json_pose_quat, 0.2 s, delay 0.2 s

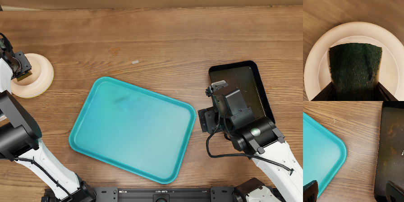R 251 -149 172, 47 13 -87, 27 -96 0, 73. L 446 520 91, 39 27 -88, 54 -84 -2, 40. Camera 35 24 915, 32 2 -95, 0 -100 -2
{"right": {"position": [0.251, -0.149, 0.172], "rotation": [0.034, -0.958, -0.133, -0.251], "gripper": 0.073}, "left": {"position": [0.446, 0.520, 0.091], "rotation": [0.079, -0.931, -0.270, -0.230], "gripper": 0.040}}

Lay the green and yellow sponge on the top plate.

{"right": {"position": [0.251, -0.149, 0.173], "gripper": 0.074}, "left": {"position": [0.450, 0.520, 0.084], "rotation": [0.069, -0.934, -0.258, -0.239], "gripper": 0.022}}
